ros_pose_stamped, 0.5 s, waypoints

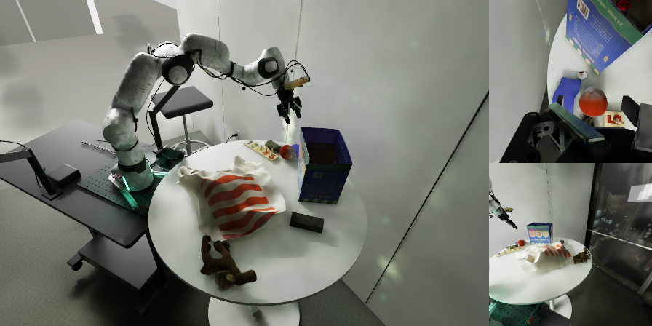R 567 529 201, 49 -16 -86, -28 -96 2, 81. Camera 941 -609 857, -39 68 -62, 87 50 0
pose: {position: {x: 0.5670, y: 0.5294, z: 0.2011}, orientation: {x: 0.954, y: -0.136, z: 0.262, w: 0.048}}
gripper: {position: 0.0811}

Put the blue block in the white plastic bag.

pose: {position: {x: 0.5230, y: 0.6053, z: 0.0768}, orientation: {x: 0.928, y: -0.203, z: 0.304, w: 0.069}}
gripper: {position: 0.0874}
